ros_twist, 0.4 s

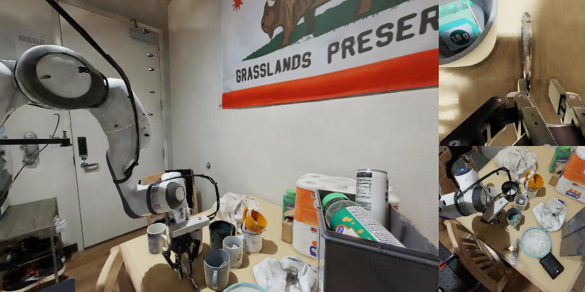R 502 38 25, -4 -36 -93, -100 6 1, 31. Camera 248 -463 534, 62 77 -12, 78 -63 0

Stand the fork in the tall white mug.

twist: {linear: {x: 0.000, y: 0.001, z: -0.002}, angular: {x: 0.00, y: 0.00, z: 0.00}}
gripper: {position: 0.031}
